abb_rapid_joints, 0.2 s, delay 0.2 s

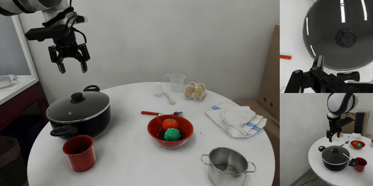R joints 9 19 9 -117 -8 137 7, 572 176 245, 2 -3 -100, -29 96 -4, 88. Camera 148 -364 453, 77 47 -44, 49 -87 -7
MoveAbsJ [9.1,19.4,8.8,-117.1,-8.5,136.9,7.0], vmax, fine, tool0;
g_MoveTo 88.0;

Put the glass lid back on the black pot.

MoveAbsJ [8.1,18.4,9.7,-117.7,-5.5,136.2,3.8], vmax, fine, tool0;
g_MoveTo 88.4;
